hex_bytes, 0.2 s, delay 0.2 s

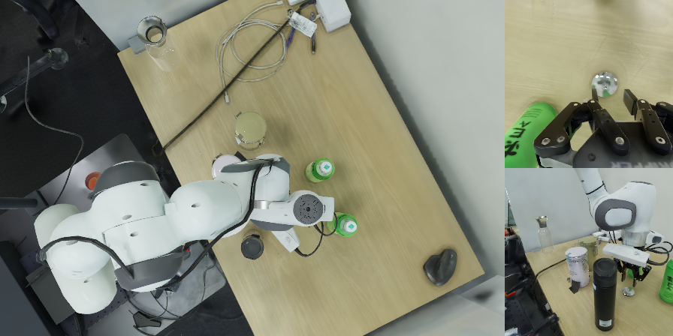R 123 1299 -16, -1 100 0, -65 0 76, 44. Camera 1361, 0 100 8, 100 0 0

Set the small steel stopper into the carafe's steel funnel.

8007FE8368008008007D9
